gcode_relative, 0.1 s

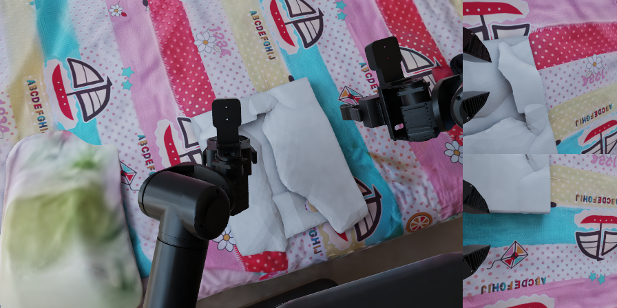R 416 -323 118, 45 0 -89, 0 -100 0, 39. L 436 -39 103, 55 -18 -82, -30 -95 1, 36. Camera 160 54 929, 29 -10 -95, -34 -94 0

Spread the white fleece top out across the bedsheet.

T1 G91 G1 X0.0 Y0.0 Z0.0 A0.0 B0.0 C0.0 S40.0
T2 G91 G1 X-8.1 Y-12.4 Z-1.0 A-0.2 B1.6 C2.6 S35.8
